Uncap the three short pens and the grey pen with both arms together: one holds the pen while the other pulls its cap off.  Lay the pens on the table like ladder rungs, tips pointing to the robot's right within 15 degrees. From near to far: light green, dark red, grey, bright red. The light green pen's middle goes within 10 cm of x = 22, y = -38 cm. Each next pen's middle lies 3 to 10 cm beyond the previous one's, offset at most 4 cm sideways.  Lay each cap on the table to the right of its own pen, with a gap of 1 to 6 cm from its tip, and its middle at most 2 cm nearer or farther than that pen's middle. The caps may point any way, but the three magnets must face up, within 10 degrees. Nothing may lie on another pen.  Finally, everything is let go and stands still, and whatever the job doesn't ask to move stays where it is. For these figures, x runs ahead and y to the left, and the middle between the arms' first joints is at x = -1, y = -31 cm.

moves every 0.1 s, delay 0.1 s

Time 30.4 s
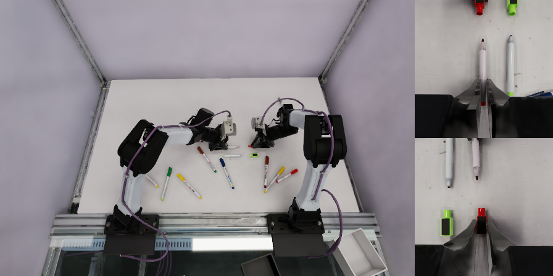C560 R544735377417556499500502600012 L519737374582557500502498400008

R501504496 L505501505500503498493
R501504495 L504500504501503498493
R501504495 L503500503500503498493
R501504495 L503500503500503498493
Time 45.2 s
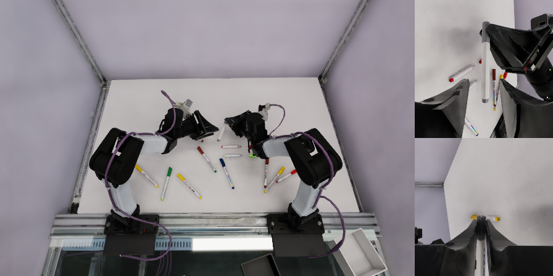C560 R520716400466537586548586482011 L504714383579535550548413484041

R500505499
R500506499
R500506499
R500505499
R500505499
R500505499
R500505499
R500505499
R500505499 L506503498500502500500
R500505499 L512506496499504500500
R500504499 L518509496499505500500
R500503499 L521510497499506500500
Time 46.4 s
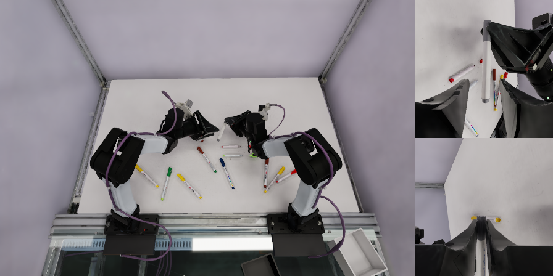C560 R520717400466537586548586482011 L506716383580536548548414484041

L518506499500505500500
L514503500500504500500
L509499500
L505499499
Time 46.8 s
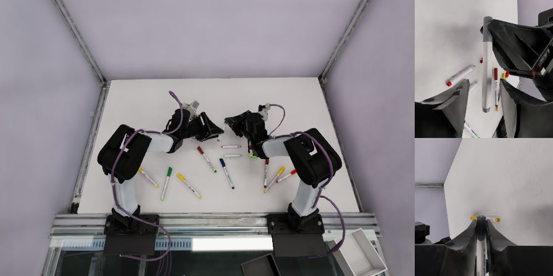C560 R520717400466537586548586482011 L510718383581536546548414483041

L503500498
L502502498
L502502498
L502502498
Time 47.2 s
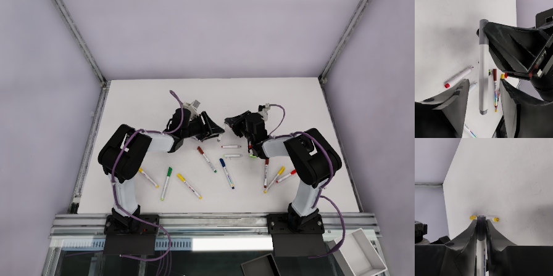C560 R520717400466538586548586482011 L510718383581536546547414483041

L502501498
L502500498
L502500498
L501501498
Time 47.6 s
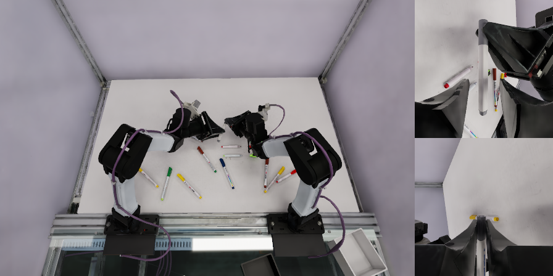C560 R520717400466538586548586482011 L511718383582535545547413483041

L500502498
L499502499
L499502500
L499502500
hold
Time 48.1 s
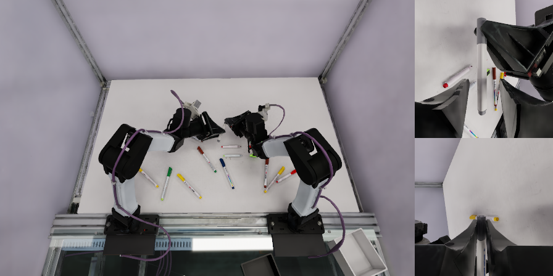C560 R520717400466538586548586482011 L511718383582536544547413482041

hold
hold
hold
L499501500500499500460
L499502500500499500460
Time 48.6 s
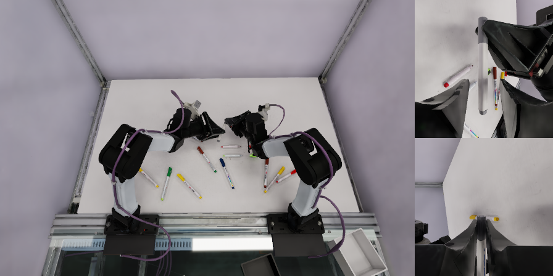C560 R520717400466538586548586482011 L511718383582536544547414482030

L499502500500499500471
L499501500500499500490
L499501500500499500490
L500501500500499500490
R506495506502504500490 L501506492497502500490
R513490513504507500490 L502511484495505501490
R518487517506510501490 L502515477492507501490
R523483522507513500490 L503518471490509502490
R527479526509515501490 L503521465488510502490
R532476529510517501490 L502524459486512502490
R530477531510516501490 L500522458487511502490
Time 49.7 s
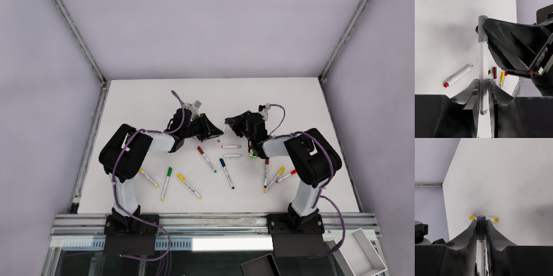C560 R522718401468538587549585480011 L512718381583536542546413482011

R524478530509512501490 L497521461488509503490
R500486518505501502490 L492506482496500501490
R485497510500492502490 L489490499504494499490
R479502504498489502490 L489482507508492498490
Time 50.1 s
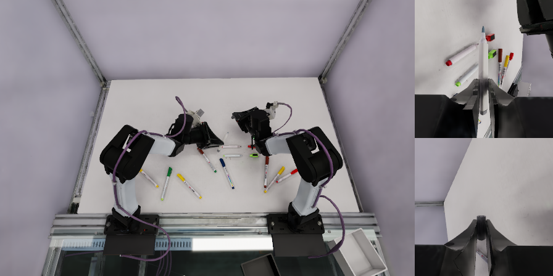C560 R528716406476535590547586479011 L511725372584543533549414488011

R478505500496488501490 L490472513512490496490
R489513490496480485490 L494471514511492495490
R499520482496473468490 L495476511509494496490
R511517480500467458490 L493491503506499502490
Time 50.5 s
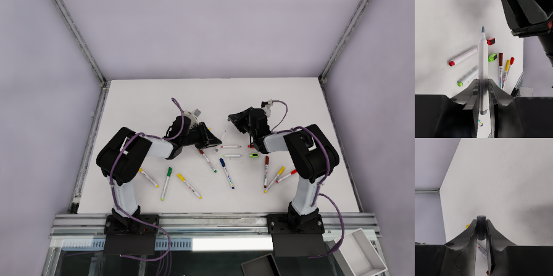C560 R524721404466543584557580482011 L510722374583539541549414484011

R518508481503464455490 L490503496506502507490
R521496483508461457490 L489509494511510515490
R521490486511458458490 L489513493516517522490
R521491486512457461490 L494507500523526526490
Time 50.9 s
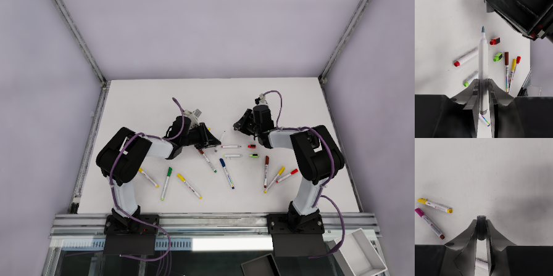C560 R531726399461557572586550507011 L507727373580546538556421477011

R521494486512457464490 L502498508529533527490
R522496486511460469490 L508494511533539526490
R523495488511463473490 L509503507532543527490
R524499486512463476490 L510514503528543526490
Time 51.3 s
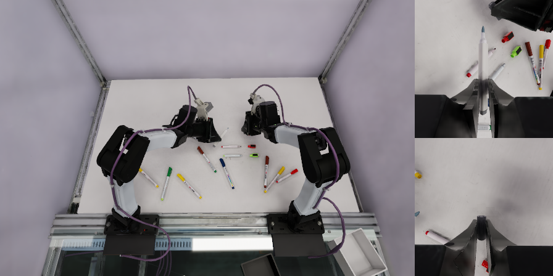C560 R538729395456567560588520542011 L511722380579553530558449437011

R525503484512462478490 L511517503525542524490
R517508487509470485490 L514514506523540520490
R510514488505478490490 L516510510523539516490
R501515489501486495490 L515514508522540514490
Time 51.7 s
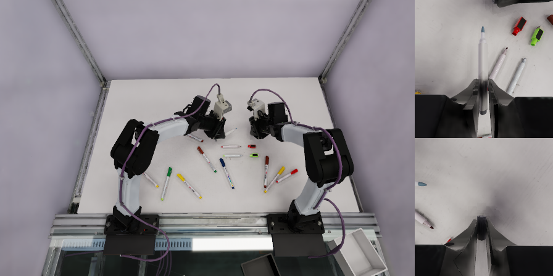C560 R545732392453570554575501566011 L517726385576563517537479409011

R498516492498491498490 L511520505521541514490
R498516494497494500490 L505526499513533511490
R498514494496496501490 L501529494507524508490
R497508496497498501490 L498525490501515505490
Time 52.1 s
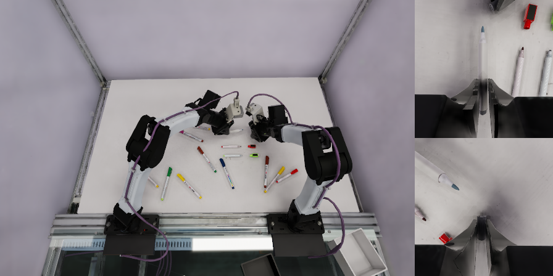C560 R546736391451572550571499570011 L520732390572569506508500400011

R497503497 L499518491499510503490
R496503497 L501510493498506501490
R497503497 L502505495497504500490
R497503497 L502502494496503500490
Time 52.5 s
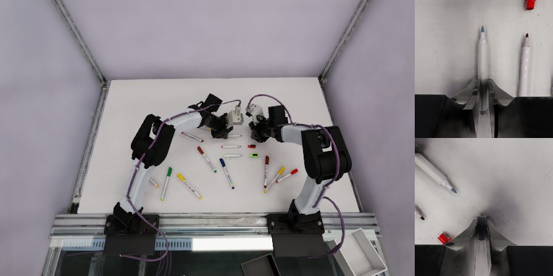C560 R546736391451572550571499571011 L520738389570572502502501400011

R497503497 L502502493496503500490
R497503497 L501502492496502500490
R497503497 L500502491496502500490
R498503497 L500502491495502500490
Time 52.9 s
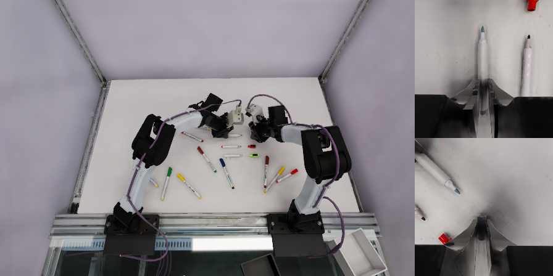C560 R545736391450571549570500571011 L520738389570572502501502400011

R500503498 L500502491495502500490
R500503498 L500502492496502500490
R500503498 L500502493496501500490
R500503498 L500502495
